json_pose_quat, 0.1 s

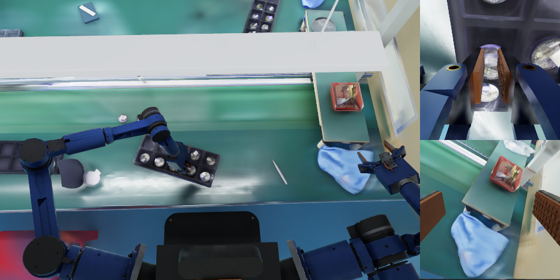R 324 -506 358, 80 3 -60, 30 -89 35, 75. L 367 100 54, -5 -20 -98, 96 -27 0, 12. Camera -14 21 1295, 38 -1 -93, -2 -100 0
{"right": {"position": [0.324, -0.506, 0.358], "rotation": [0.094, 0.868, 0.220, 0.436], "gripper": 0.075}, "left": {"position": [0.367, 0.100, 0.054], "rotation": [0.066, 0.791, 0.603, -0.082], "gripper": 0.012}}

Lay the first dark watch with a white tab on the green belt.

{"right": {"position": [0.325, -0.506, 0.358], "rotation": [0.094, 0.867, 0.220, 0.436]}, "left": {"position": [0.367, 0.100, 0.066], "rotation": [0.064, 0.790, 0.605, -0.080], "gripper": 0.004}}
